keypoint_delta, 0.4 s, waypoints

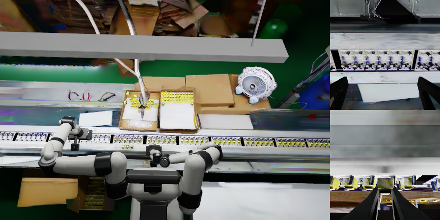R -47 1289 418, 1 78 62, -100 0 2, 17. L -497 1169 430, -1 100 0, -100 -1 2, 89. Camera 1288, 2 88 48, 100 -2 0

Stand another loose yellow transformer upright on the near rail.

R498511496484501500512501500 L500500500500500500500500500
